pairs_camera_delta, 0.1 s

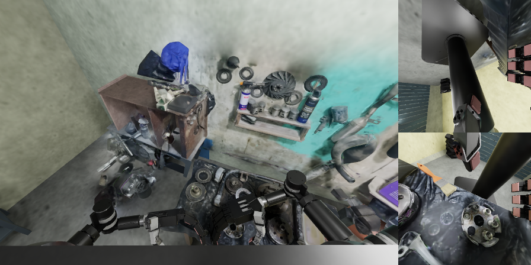R 188 468 703, -34 69 -64, -62 35 70, 109, tips -35 86 166, 43 202 221, 43 230 197, 42 249 165. L -92 481 670, 63 18 -76, -66 -38 -64, 109, tips -30 -94 162, 34 -209 207, 30 -235 182, 27 -251 149. Base. Camera 914, 0 -71 -71

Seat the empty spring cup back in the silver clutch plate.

R: position x=+1 y=+1 z=+1 grip=-1 thumb thumb_x=+1 thumb_y=+0 thumb_z=+0 index index_x=+0 index_y=+0 index_z=+0 middle middle_x=+0 middle_y=+0 middle_z=+0 ring ring_x=+0 ring_y=+0 ring_z=+0 | L: position x=+1 y=+2 z=+1 rotation rx=+0.1 ry=+0.0 rz=+0.0 grip=-1 thumb thumb_x=+0 thumb_y=+0 thumb_z=+0 index index_x=+1 index_y=+0 index_z=+0 middle middle_x=+1 middle_y=+0 middle_z=+0 ring ring_x=+1 ring_y=+0 ring_z=+0
